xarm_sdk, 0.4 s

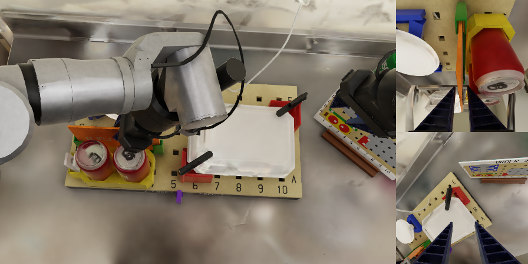R 425 -254 241, 33 11 -94, -59 -76 -29, 39. L 394 158 157, 1 47 -88, -100 -2 -2, 22. Camera 149 13 857, 34 -2 -94, 5 -100 3
right.set_servo_cartesian([425.4, -254.2, 240.7, -162.8, -10.5, -41.0])
right.set_gripper_position(323)
left.set_servo_cartesian([394.2, 158.3, 157.1, -178.9, 28.1, -88.6])
left.set_gripper_position(180)

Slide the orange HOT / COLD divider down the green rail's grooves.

right.set_servo_cartesian([425.4, -253.9, 240.7, -162.9, -10.5, -40.9])
right.set_gripper_position(331)
left.set_servo_cartesian([393.2, 143.8, 196.8, -179.0, 28.1, -88.6])
left.set_gripper_position(178)
